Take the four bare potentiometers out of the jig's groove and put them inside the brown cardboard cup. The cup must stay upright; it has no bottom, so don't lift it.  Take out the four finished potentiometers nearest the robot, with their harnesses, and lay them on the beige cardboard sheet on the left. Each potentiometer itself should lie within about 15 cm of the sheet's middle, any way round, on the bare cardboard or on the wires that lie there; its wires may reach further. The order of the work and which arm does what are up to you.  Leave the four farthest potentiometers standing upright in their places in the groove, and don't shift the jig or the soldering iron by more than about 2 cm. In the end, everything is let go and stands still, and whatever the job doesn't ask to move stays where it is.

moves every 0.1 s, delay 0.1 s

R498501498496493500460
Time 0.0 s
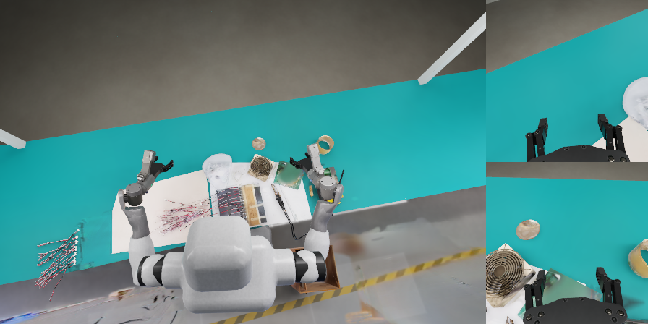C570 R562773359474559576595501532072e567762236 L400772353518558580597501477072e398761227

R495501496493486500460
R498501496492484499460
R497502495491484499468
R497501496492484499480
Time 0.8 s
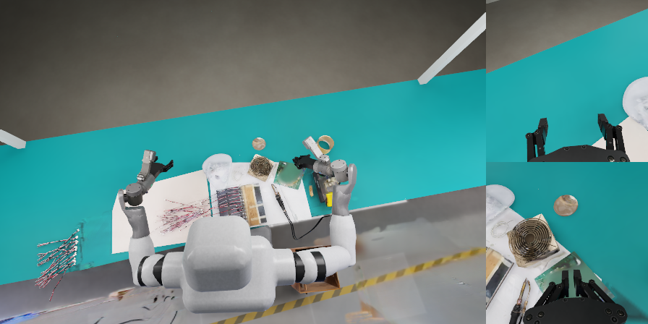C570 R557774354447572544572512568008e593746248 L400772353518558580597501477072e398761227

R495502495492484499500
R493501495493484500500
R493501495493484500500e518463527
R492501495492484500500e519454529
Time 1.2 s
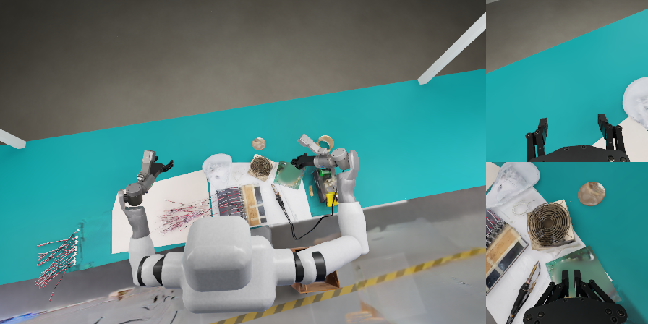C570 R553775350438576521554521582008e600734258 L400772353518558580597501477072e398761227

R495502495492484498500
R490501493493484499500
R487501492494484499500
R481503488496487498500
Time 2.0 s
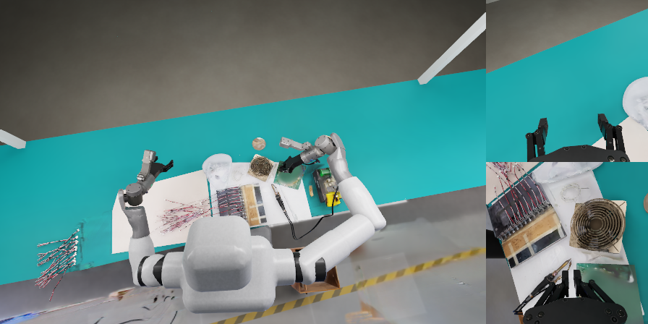C570 R538777341438577486521534592008e603712275 L400772353518558580597501477072e398761227

R472507476504501495500
R482505483502500498500
R484506482503500497500
R482509479505502493500
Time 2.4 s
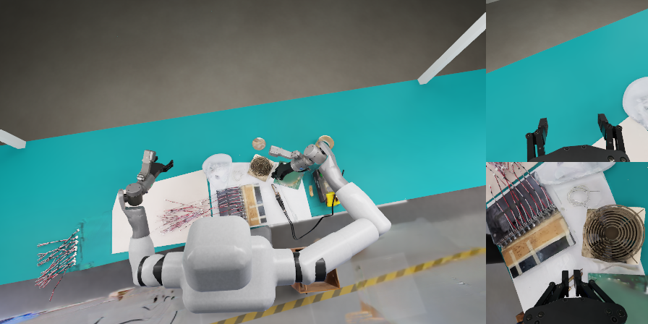C570 R530780334442581491525527593008e606711271 L400772353518558580597501477072e398761227

R475510470504500493500
R484506480502499496500
R486507480502498495500
R485510477504498492500
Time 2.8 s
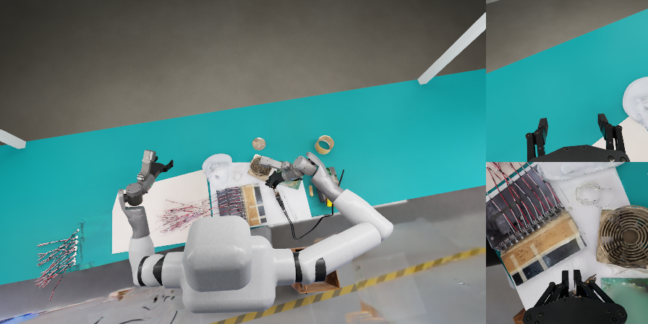C570 R523783325450586497528519594008e607711268 L400772353518558580597501477072e398761227

R479512469504496492500
R486508479502498495500
R487508477502496494500
R486512473503494491500
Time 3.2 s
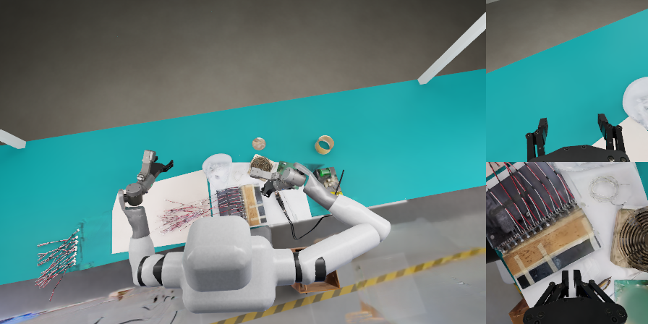C570 R518787316459591501527511596008e607713268 L400772353518558580597501477072e398761227

R480513467502492492500
R482513468502490491500
R484513467502489490500
R486509474501491493500
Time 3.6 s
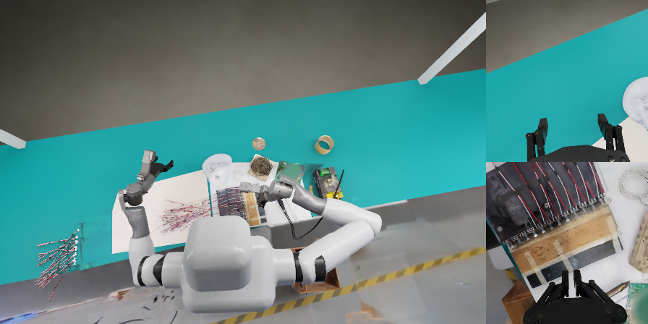C570 R512793304472596502517503598008e603716273 L400772353518558580597501477072e398761227

R490509476501489492500
R490511475502488490500
R493508482502490492500e477476537
R496507486502490493500e476481531
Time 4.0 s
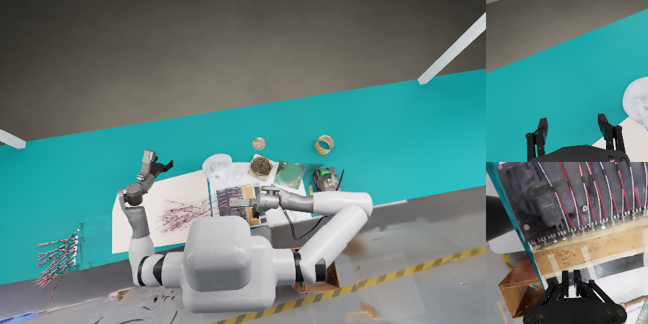C570 R508797293483599500504501600008e595710287 L400772353518558580597501477072e398761227

R495507484501491493500
R494507483501491493500
R496505488501493495500e478491519
R498504491500494496500
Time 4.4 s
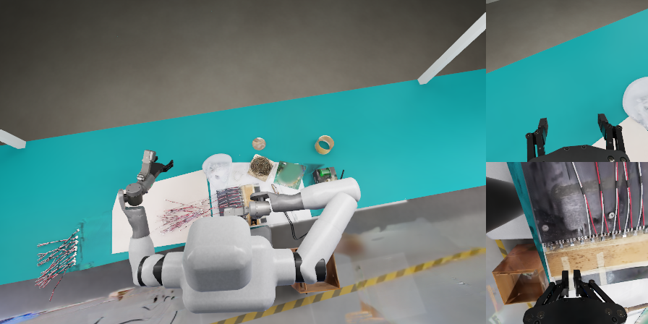C570 R506800287492600500492499600008e585705297 L400772353518558580597501477072e398761227

R498504492500495497500
R498504493500496497500
R499503494500496497500e482489512
R499503496501497497500e482487512
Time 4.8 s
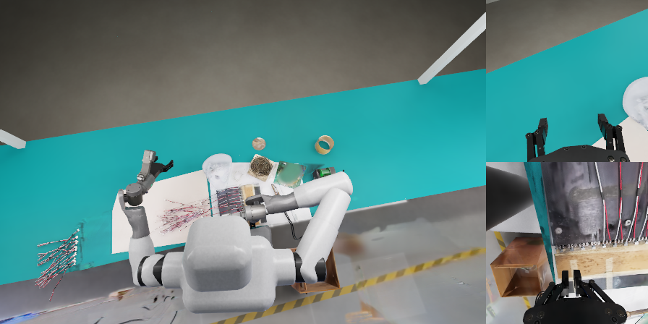C570 R505801283496600499485500599008e578703301 L400772353518558580597501477072e398761227

R499503497501497497500
R499503495500496498500
R499503496500497498500
R500502498e487488507
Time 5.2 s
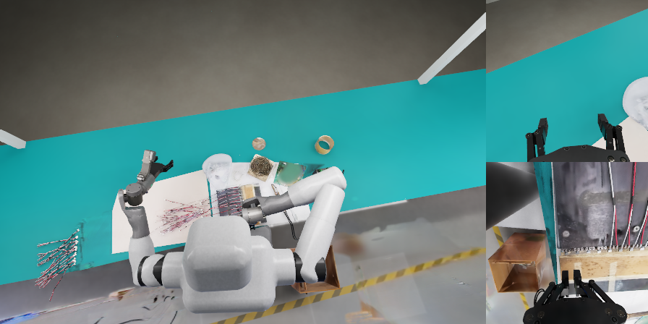C570 R504802281499600500481500598008e573701305 L400772353518558580597501477072e398761227

Re490487505
R502500503
hold
hold
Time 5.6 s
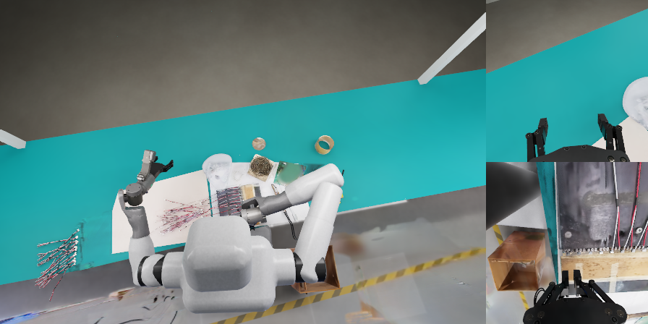C570 R504802281500600500480500598008e570698306 L400772353518558580597501477072e398761227

hold
hold
R497506500
R496511499
R496513497
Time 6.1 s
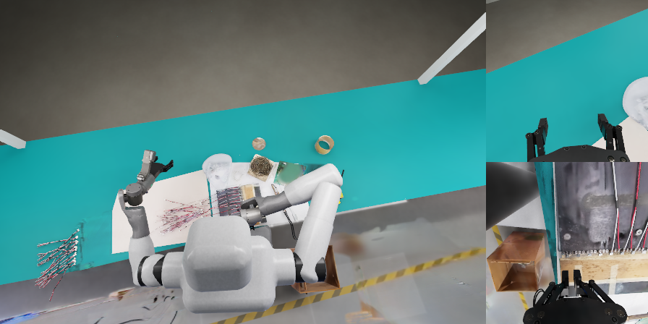C570 R504804281500600500480500598008e568699306 L400772353518558580597501477072e398761227

R498509497e483489507
R499508498e481482508
R502506503
R502507501
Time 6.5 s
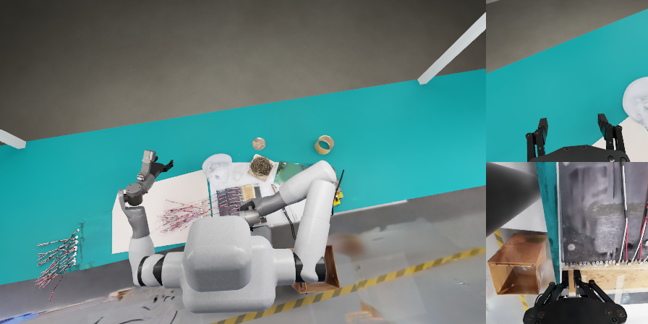C570 R502808280500600500480500598008e563697308 L400772353518558580597501477072e398761227

R501505500e492493503
R500505499e489492503
R500505501
R499505500
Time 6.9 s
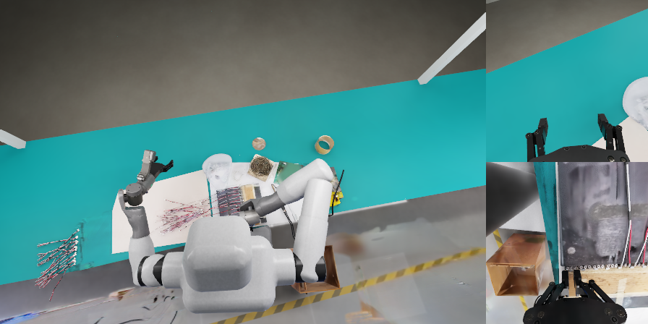C570 R502810280500600500480500598008e560696309 L400772353518558580597501477072e398761227

R499503499500501500492
R500501499500501500492
hold
hold
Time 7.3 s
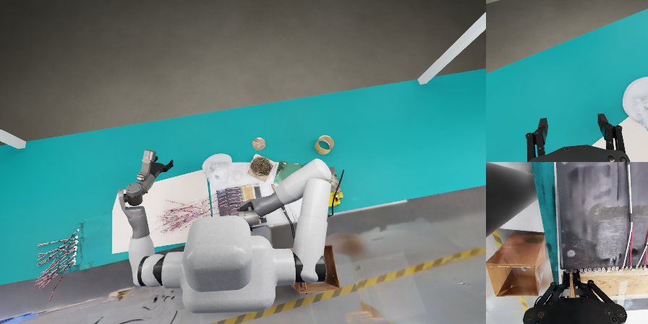C570 R502811280500600500481500598005e559696309 L400772353518558580597501477072e398761227

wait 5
R500486500
R500472500
R503457505
R507449509e513447490
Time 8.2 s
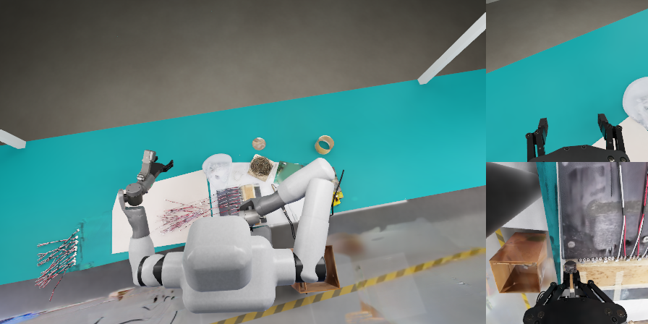C570 R503803280501600499481501598005e561691308 L400772353518558580597501477072e398761227

R514461519503498500496e514448487
R521476526504497499496
R526483525503498498496
R517489516
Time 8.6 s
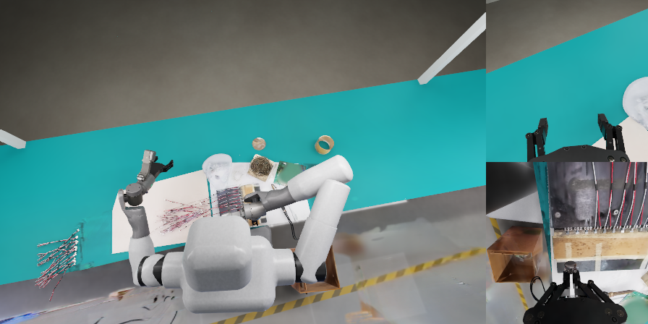C570 R509790287501600501478499598005e568674304 L400772353518558580597501477072e398761227

R517494517502499499496e507480489
R523496521502498498496e510480486
R529495527503499497496
R518496518
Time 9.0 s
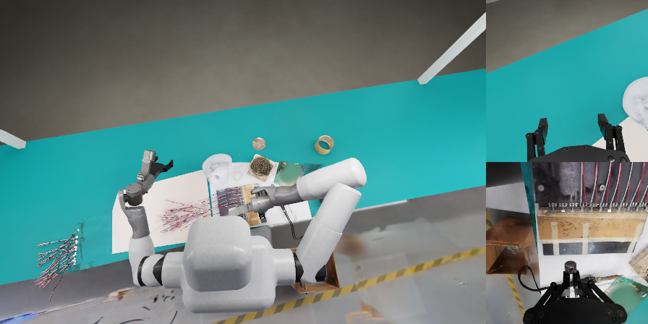C570 R517787295503600504475497597005e573667299 L400772353518558580597501477072e398761227

R519497518502499499496
R524499523502498499496e519499487
R529499527503499498496e524503485
R518499516
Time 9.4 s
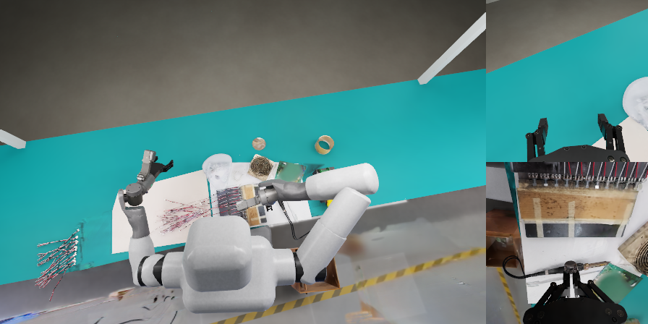C570 R525786304504600508472494596005e579664294 L400772353518558580597501477072e398761227

R518499515501499498496
R524499522502498498496e516504489
R528498527503498498496e522508486
R517500516
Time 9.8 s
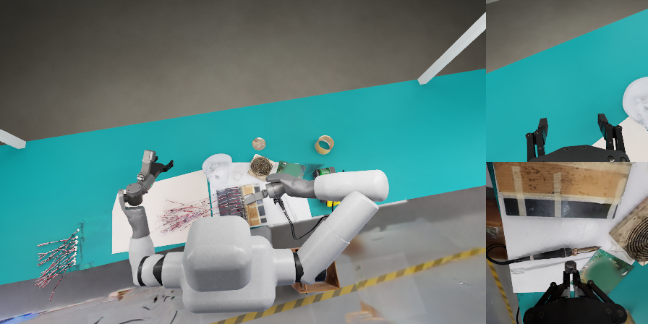C570 R533786312506599511469492595005e585664290 L400772353518558580597501477072e398761227

R518499516501500499496
R524499522502498498496e515507489
R528499526503499498496e519512487
R517500515
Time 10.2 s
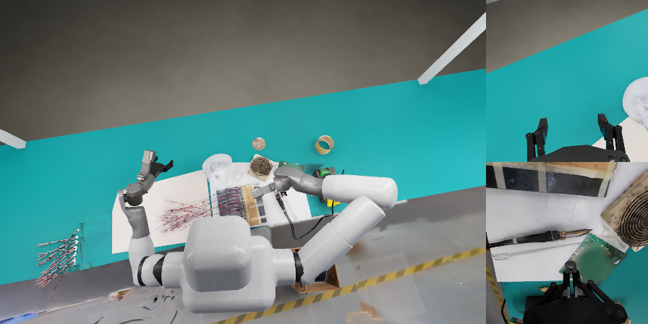C570 R542785321507599513467490594004e591667286 L400772353518558580597501477072e398761227

R517499516501499499496
R523499522502497498496
R528498526503499498496e515514488
R519499516e514515490
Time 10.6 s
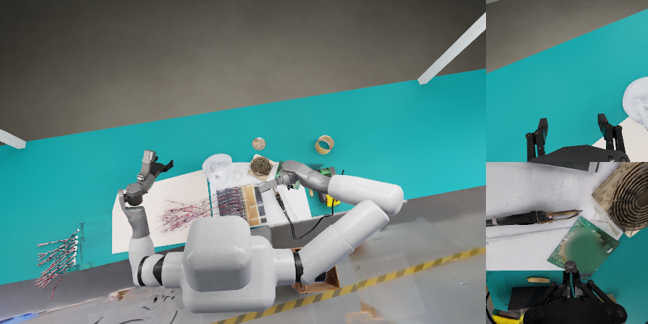C570 R550785329509598516464488592004e595669283 L400772353518558580597501477072e398761227

R517500515501499500496
R522500521502497499496
R528499525502499498496e509513493
R519499517e510517493
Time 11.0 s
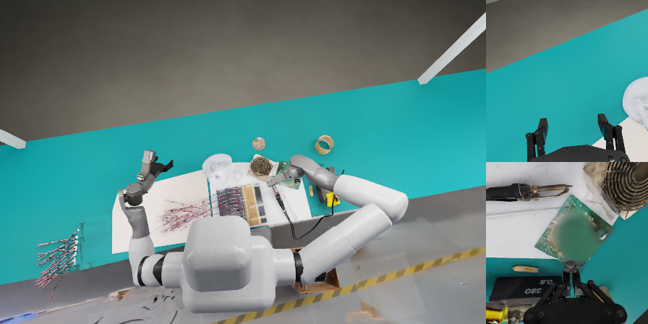C570 R558785337509598519461486591004e599673280 L400772353518558580597501477072e398761227

R517500516501500499496
R522499521502498499496
R528499525503498498496e507514495
R520500516e507517495
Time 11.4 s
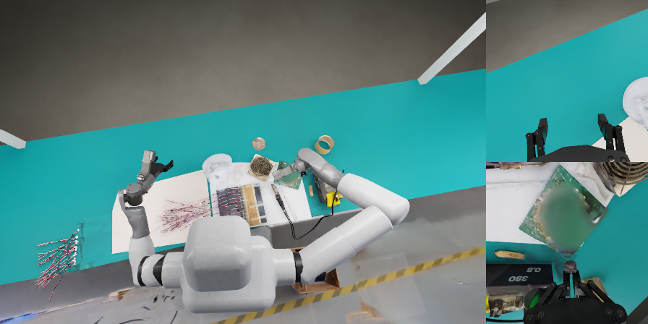C570 R566784346511597522458484590004e602678278 L400772353518558580597501477072e398761227

R517501515501499500496
R522499521502498499496
R528498526502499498496
R518499517e502513500
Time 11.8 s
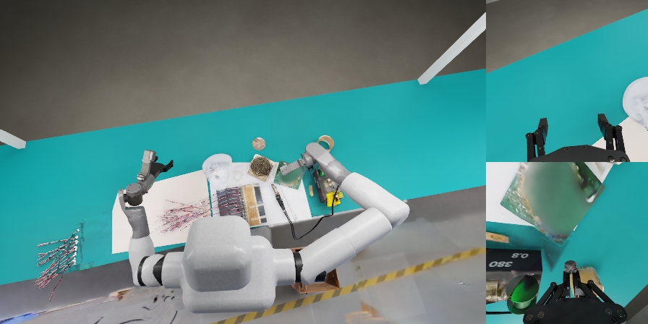C570 R575784354511596525456483588004e603682277 L400772353518558580597501477072e398761227

R518499517502498498496e503515499
R521501520502498499496
R527500525502498498496
R517499518
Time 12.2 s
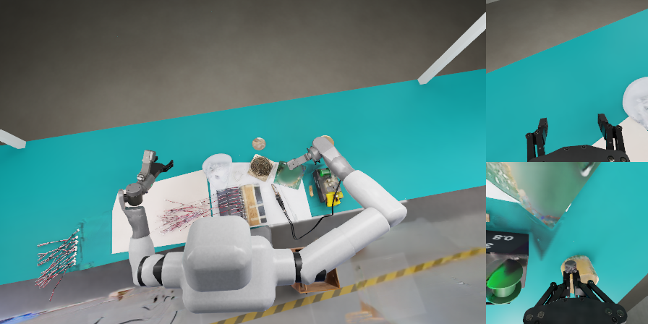C570 R583784363512595527453481586004e603685278 L400772353518558580597501477072e398761227

R518499517502499499496
R522499522502498499496
R528499525502498497496
R517499517502499498496e496507506
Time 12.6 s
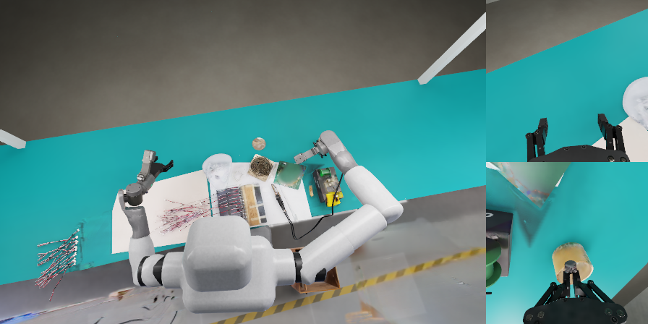C570 R592784371513594530450480584004e601686281 L400772353518558580597501477072e398761227

R516502516502499499496e496509507
R517505518501498499496
R519505518
R514504515501499499496
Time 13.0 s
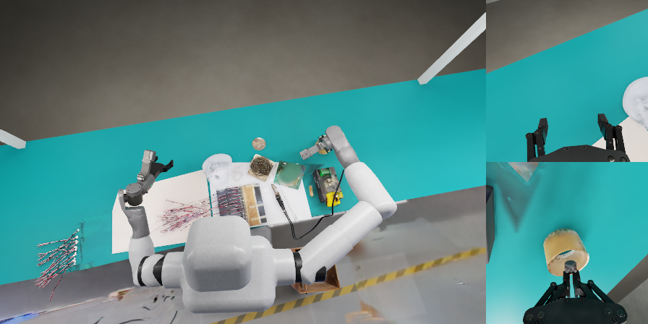C570 R599785379514593533448479583005e599689285 L400772353518558580597501477072e398761227

R508502509
R503506505
R500509505
R500510504500499499496
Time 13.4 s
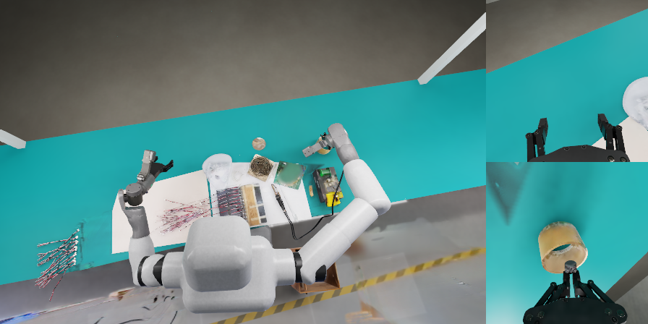C570 R602787382514593534448478582005e596691288 L400772353518558580597501477072e398761227

R501507503
R501506503
R501506503
R500507502
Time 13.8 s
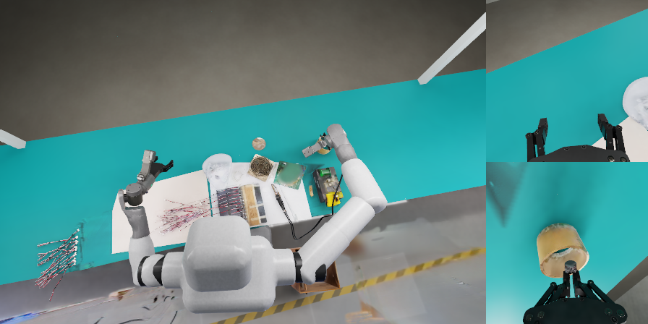C570 R603790384515593534447478582005e595693289 L400772353518558580597501477072e398761227

R500507502
R500505502
R499502501
hold
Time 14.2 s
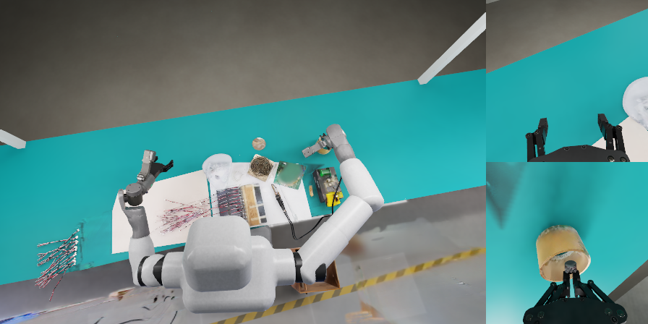C570 R603792384515593534447478582005e594694291 L400772353518558580597501477072e398761227

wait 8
R502508503
R504516506
R505518504
R504511502
